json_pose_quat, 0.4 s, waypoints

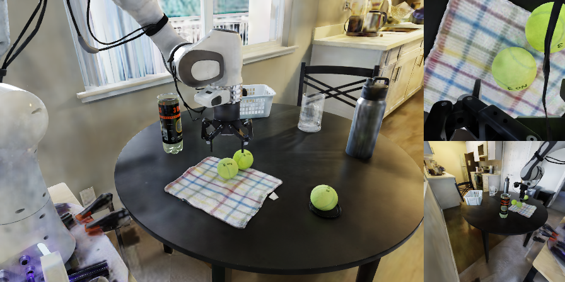R 516 -71 98, 0 -1 -100, 65 -76 1, 89. Camera 13 -577 505, 59 67 -46, 74 -67 -3
{"arm": {"position": [0.516, -0.071, 0.098], "rotation": [0.003, 0.938, 0.347, 0.000], "gripper": 0.089}}

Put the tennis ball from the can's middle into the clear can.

{"arm": {"position": [0.522, -0.072, 0.033], "rotation": [-0.001, 0.937, 0.349, -0.002], "gripper": 0.088}}
